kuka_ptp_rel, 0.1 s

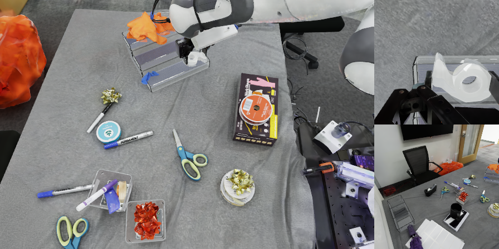R joints -22 53 -25 -81 27 129 1, 553 -474 86, 2 1 -100, 84 54 2, 71. Camera 539 137 742, 3 -46 -89, -100 -7 0

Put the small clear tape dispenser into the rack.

PTP_REL {A1 -0.29, A2 0.95, A3 0.22, A4 1.77, A5 -0.07, A6 -0.67, A7 -0.22}
GRIP(31.8)
